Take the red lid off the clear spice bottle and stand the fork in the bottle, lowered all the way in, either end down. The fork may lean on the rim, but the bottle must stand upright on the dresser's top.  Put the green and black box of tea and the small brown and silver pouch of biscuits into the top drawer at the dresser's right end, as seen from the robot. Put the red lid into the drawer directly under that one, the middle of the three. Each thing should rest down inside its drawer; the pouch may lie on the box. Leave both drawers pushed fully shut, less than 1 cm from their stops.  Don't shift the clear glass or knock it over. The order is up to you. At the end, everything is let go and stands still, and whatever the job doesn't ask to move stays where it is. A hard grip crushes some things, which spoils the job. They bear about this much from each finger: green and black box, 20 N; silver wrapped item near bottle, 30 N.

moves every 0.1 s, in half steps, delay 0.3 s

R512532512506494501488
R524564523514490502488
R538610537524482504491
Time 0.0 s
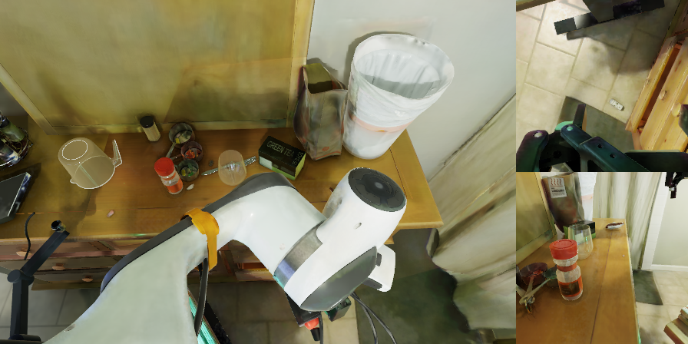C558 R525661279491599486463509592087e443559217

R547642547529476507500
R548662551533472510500
R550670553533470510500
R547672555535468510500
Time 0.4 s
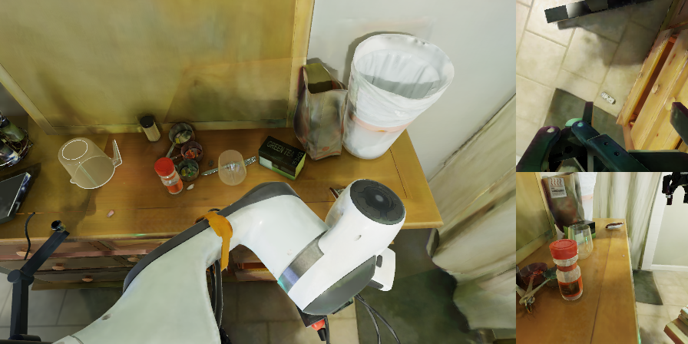C558 R530669283493599493458503591074e448557220

R547674555533468510500
R546672553533468508500
R540626539522476504500
R545624542522476502500
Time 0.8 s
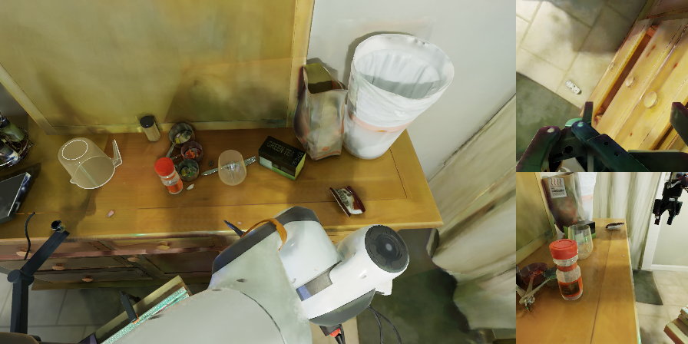C558 R536693291488599511446484582074e468555231

R539586535516482501500
R537604543524478502500
R538628551528474503500
R537656555536468502500
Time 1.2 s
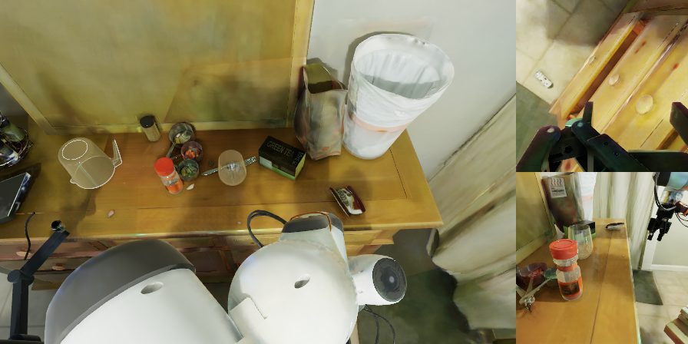C558 R540713296483596522437472573074e488560247

R539680556538468505500
R535692555540468505500
R530696560542468505500
R521694565544468506500
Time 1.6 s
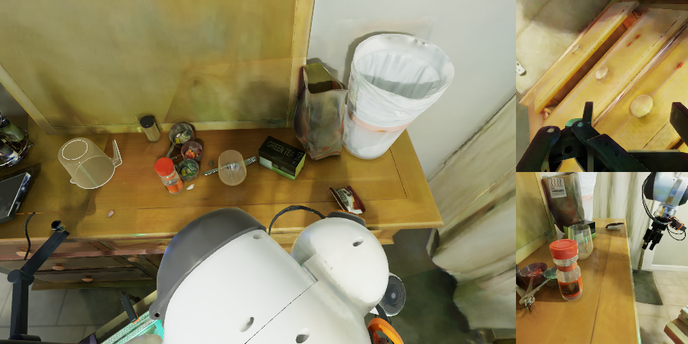C558 R542729302478592533429462559074e504571257

R517690568546468506500
R510688569546470506500
R505686566546472506500
R497684562544472506500
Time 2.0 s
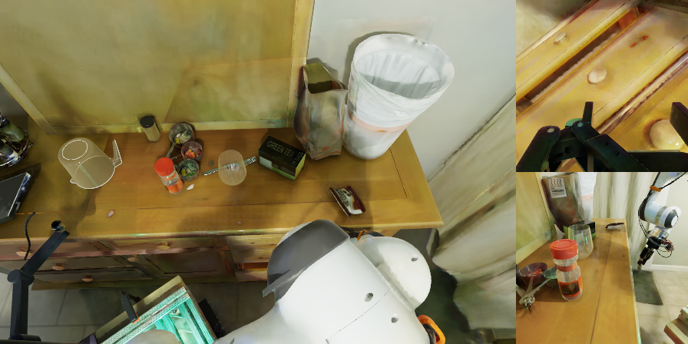C558 R544756307468584544422451538074e526594261

R490682557542472505500
R487662549538476503500
R488642543534480502500
R498594534524488500500
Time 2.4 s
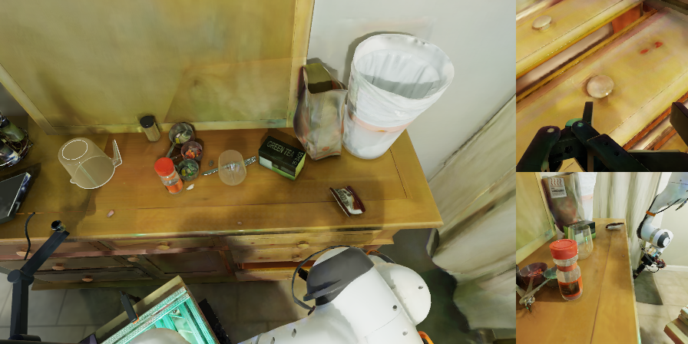C558 R542781314457573553420442516074e538622261

R508552526516494501500
R515518519512496500500
R516498515508498499500
R510492510508498499500
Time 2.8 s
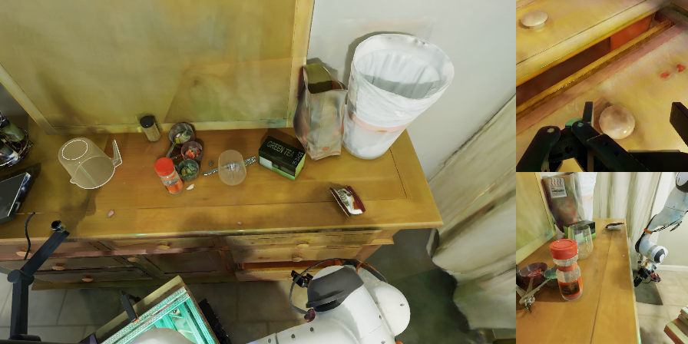C558 R538801318451565558420439501074e540645260

R505492507506498501500
R499494504
hold
hold
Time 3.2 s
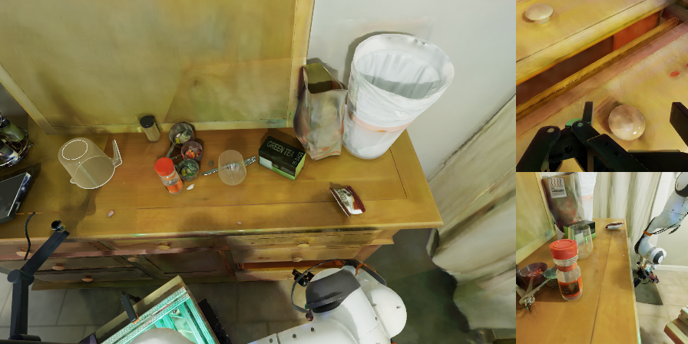C558 R540802320451564559420440499074e540649259

hold
hold
hold
hold
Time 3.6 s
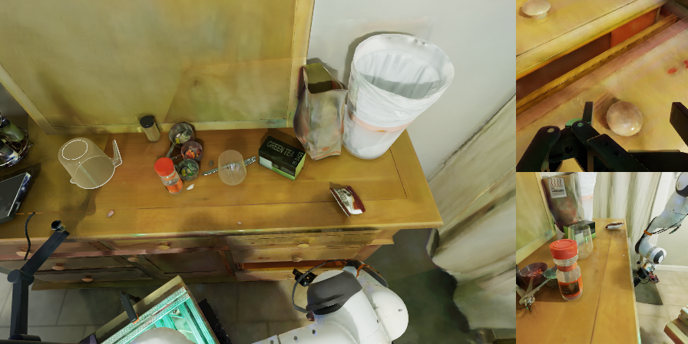C558 R540802320450563560420439498074e540649259

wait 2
R497506518
R490512537
R484520556
R480528566
R484530558
R487530549492502499500
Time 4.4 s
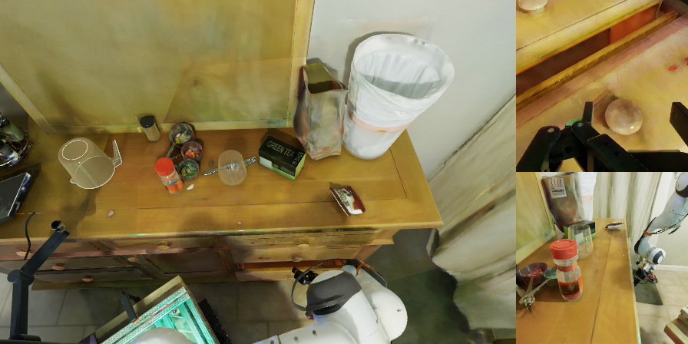C558 R539802323450562561421439497074e540650259

R495526530492502499500
R502520514492504499500
R505516505492504499460
R506512501492504501460e488500522
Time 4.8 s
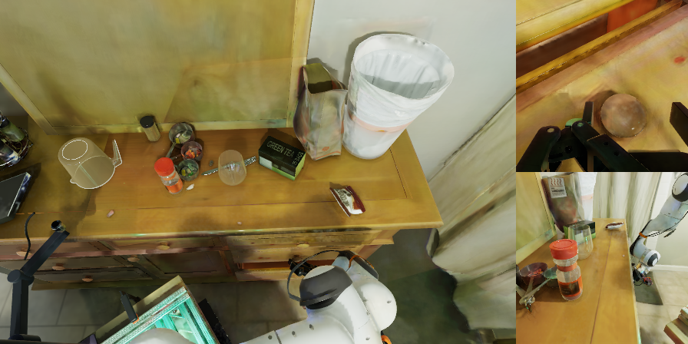C558 R536804332449560561421440494074e537654262

R506510501492504501460e488498524
R504510501492504501468
R501508470492502501476
R499504439494502501484
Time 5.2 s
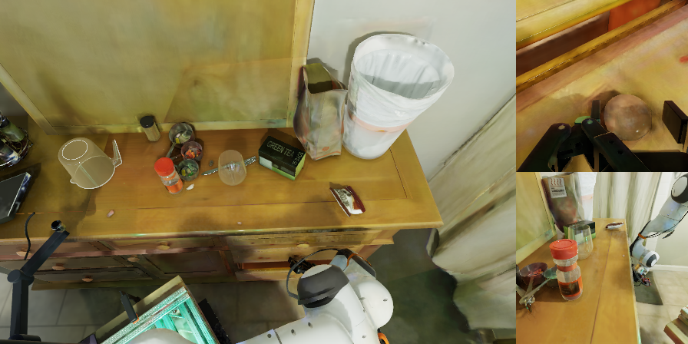C558 R536805333450561562420440494058e537656263

R501504391494502501484
R503504344494502501484
R504504306
R505504286
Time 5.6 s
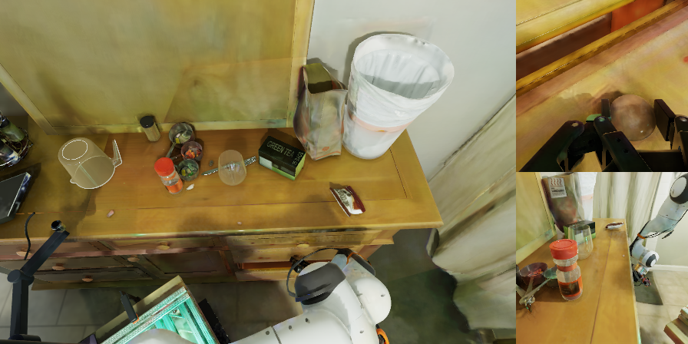C558 R536805332450562561420440496046e536655264

R504504279
R505504284494500497490
R504504292494500497490
R505502298492500497490
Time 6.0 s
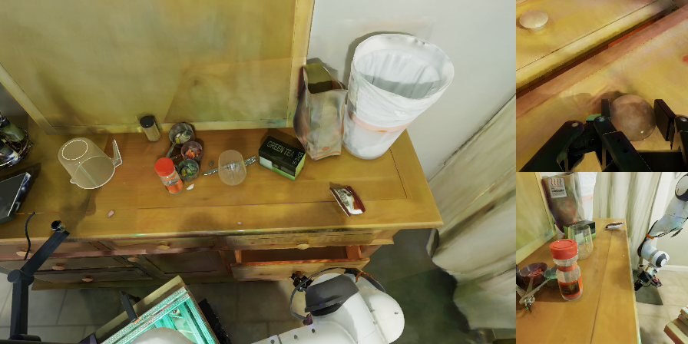C558 R537805310450561562421439496046e541652255

R504502306492500497490
R504502312494500497490
R504502340494500497490
R501502366494500497490
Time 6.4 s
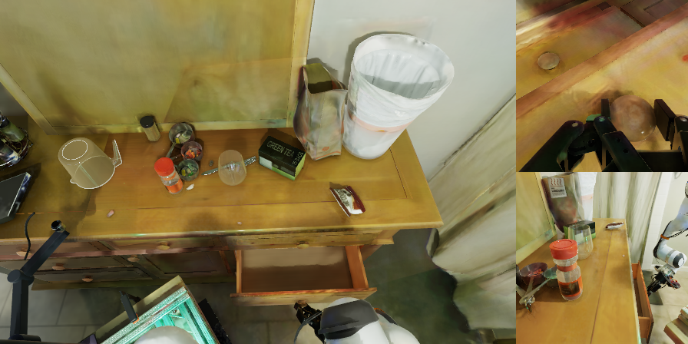C558 R538805287450560562421439496046e544650245

R501502401494500497490
R501502425494500497490
R499502439494498497490
R500502443
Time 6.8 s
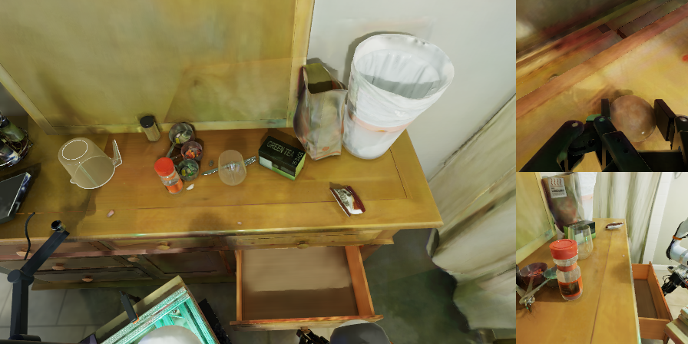C558 R538805264450561562421438496046e545649236

R498502451e502494468
R499502457e501494470
R498502463
R498502467
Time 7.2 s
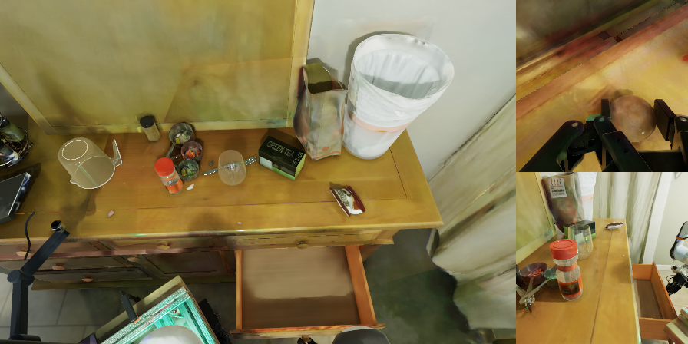C558 R539805260450561561421438497046e545649234

R498502467
R498502467
R498502467
R498502467
R498502467496500497529
R498502467496500497529
R511484447497500495528
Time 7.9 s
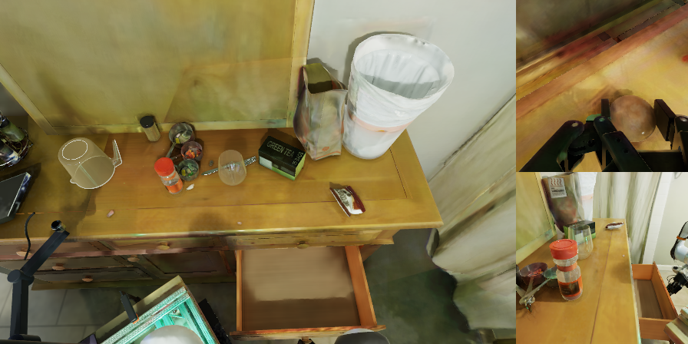C558 R539805260450561561421438497046e545649233

R521462439500500498520
R528424442503498496512
R528390454505496497500
R508348489507490495500
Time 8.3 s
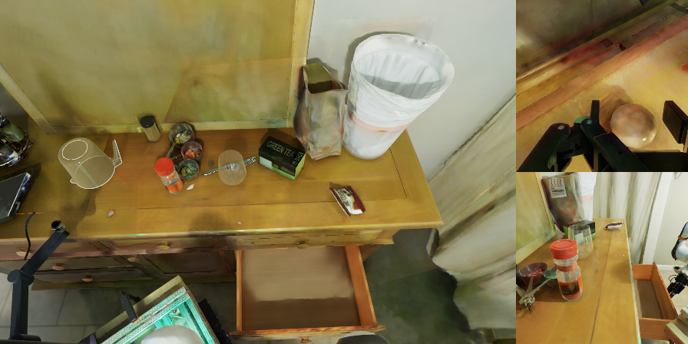C558 R540806254450564559420440498072e546647231

R485318518509484493500
R462298542512478490500e482296519
R446286553510474488500e465282526
R436284562511472486500
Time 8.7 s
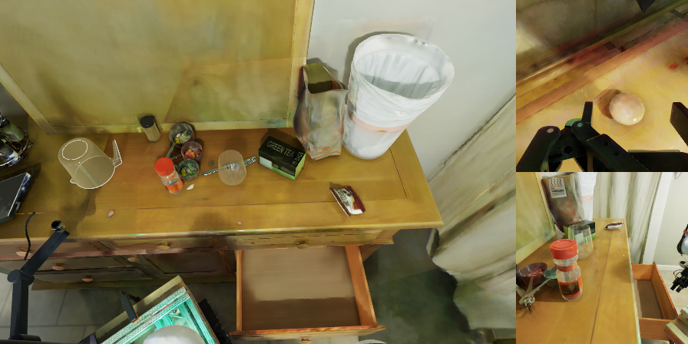C558 R546796247451565558419442497075e546639229

R430288561509472483500
R426294564507470481500
R422300563507470481500
R417306569508470479500
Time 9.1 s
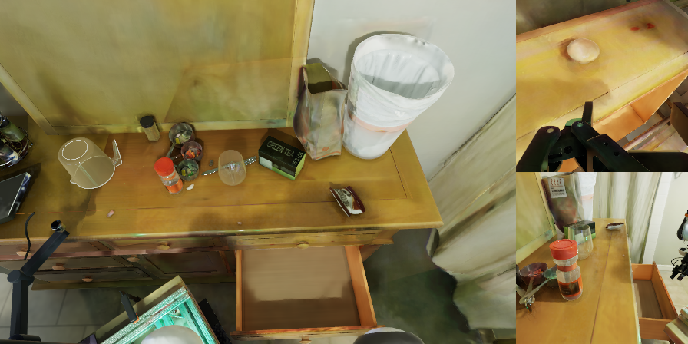C558 R543768255448565555417446485075e542611233

R413312570506470479500
R408320573506470477500
R406326575506470477500
R401334580506470479500
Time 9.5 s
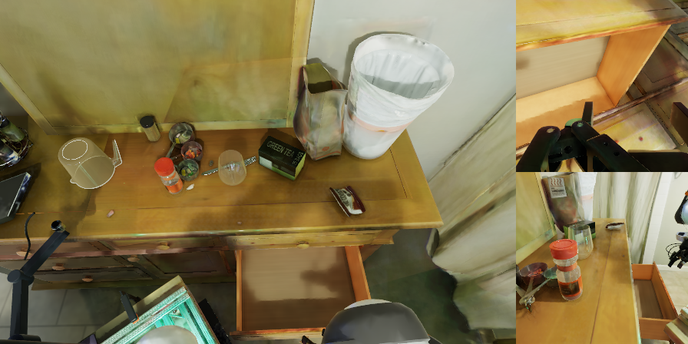C558 R536746265446567551416452474075e531590238

R398342584504470478500
R391352589504472478500
R386358594504472478500
R381370599505474481500
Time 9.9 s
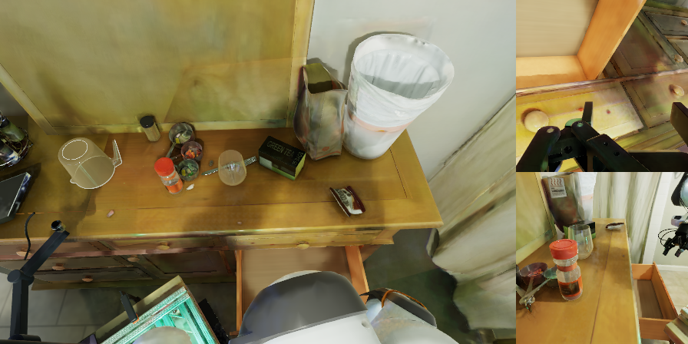C558 R527723278445569546417461460075e511570241

R380378605505476481500
R377392609507478481500
R376402608507478481500
R373414610507478483500
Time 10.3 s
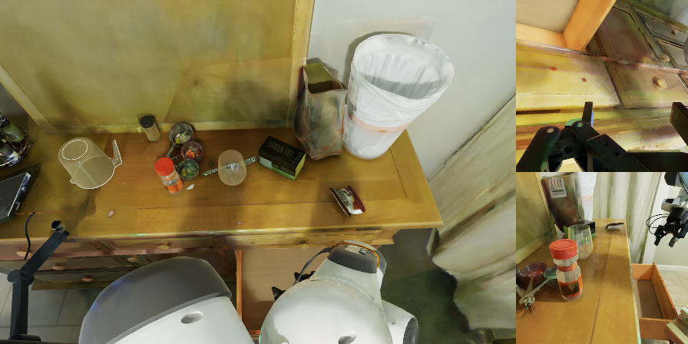C558 R513705294445574539421470446075e487559241

R375424610507478483500
R377432610505478483500
R383436613505480483500
R386436618507480483500
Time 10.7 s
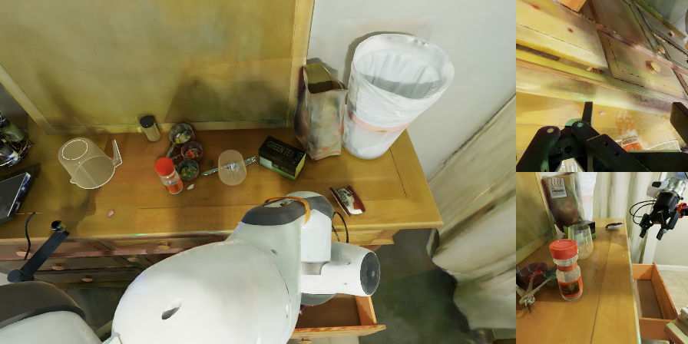C558 R496692313446577534427478436075e468555238

R386434620509480483500
R382434619509480483500
R380434617509480485500
R375432612507480485500
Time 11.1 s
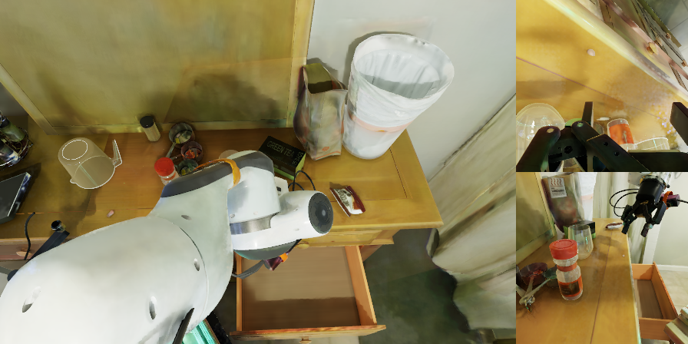C558 R478683330448581529434485426075e458555235

R373434610507480485500
R371436601505478485500
R370438595504478487500
R385448575504482490500
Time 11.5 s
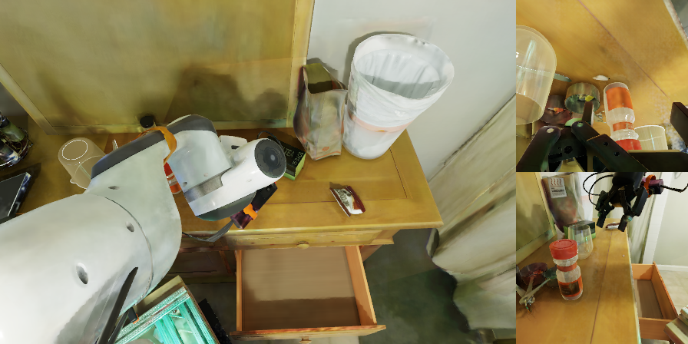C558 R457671349453584527443494418075e455555236

R403456558503486492500
R441474536503492496500
R470488521
R488498510
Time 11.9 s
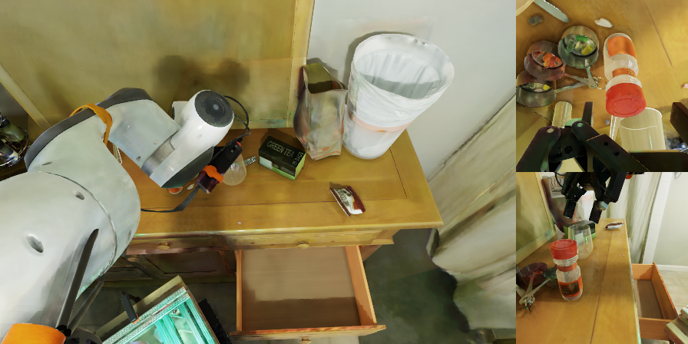C558 R439662361456586524451499413075e454556238

R495504505
R495504503
R495502503
R495500503
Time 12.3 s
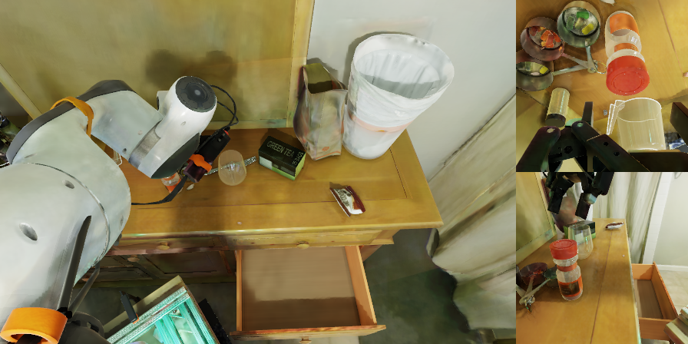C558 R436660363456586524452500412075e455556239

R496498501
hold
hold
hold
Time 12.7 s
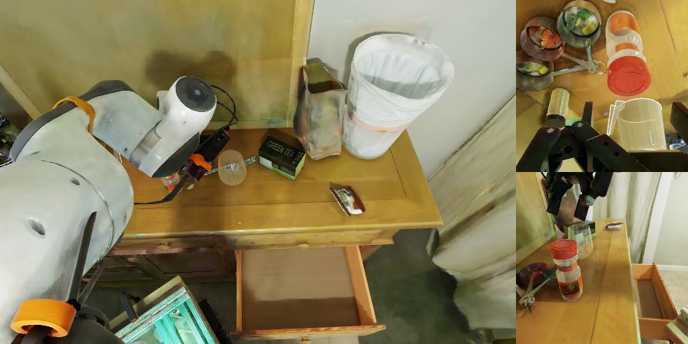C558 R436661363456587524453500412075e455556240

hold
R496524501
R489546502
R484570501
R482586499
R484578497
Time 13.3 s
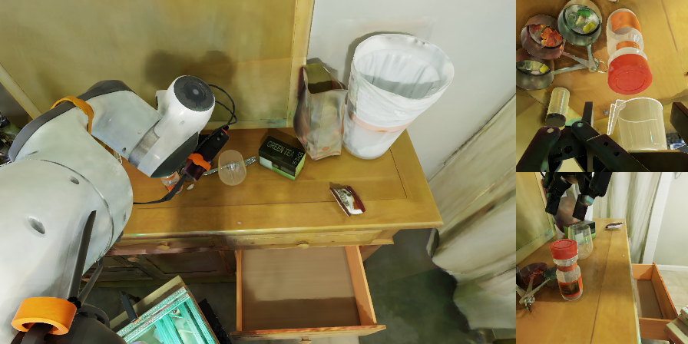C558 R435661364456586524453501412075e456556241

R488566498
R494544497
R499526494
R501516492
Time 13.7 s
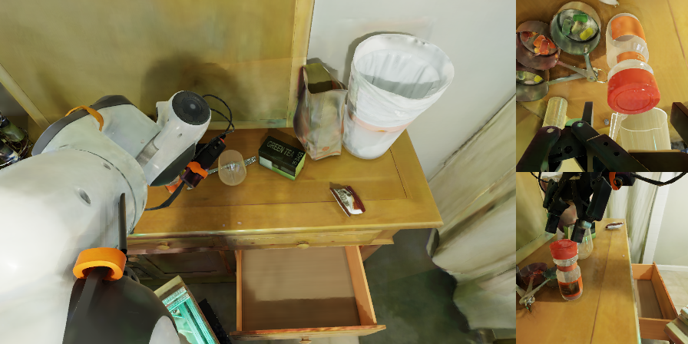C558 R432671365456587524452500412075e460556246

R501508492
R501508492500496498465
R501508492500496498465
R503508492500496498468
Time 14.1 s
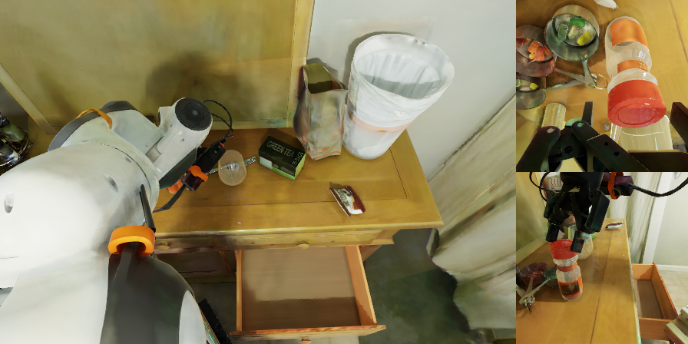C558 R432674365456586524451499413075e463557250

R503508492500496498478
R503480494500498498487
R503456494500498500488
R503424482500500500488
